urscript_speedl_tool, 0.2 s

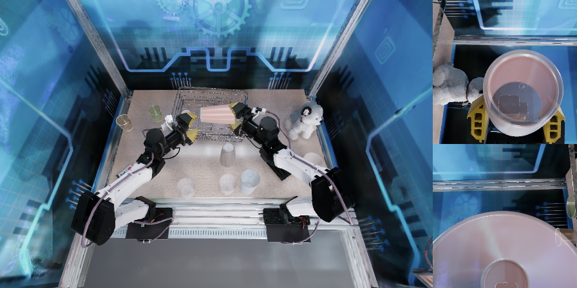R 57 664 528, -70 0 71, 0 100 0, 82. L -92 677 484, 72 2 70, 1 -100 1, 93. Camera 957, 0 87 50, 100 0 0

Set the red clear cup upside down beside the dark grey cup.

speedl(in_tool([0.002, -0.001, -0.002, 0.00, 0.00, 0.00]), a=5) # right
rq_move(57) # right
speedl(in_tool([-0.006, -0.022, 0.128, 0.07, -0.02, -0.03]), a=5) # left
rq_move(0) # left
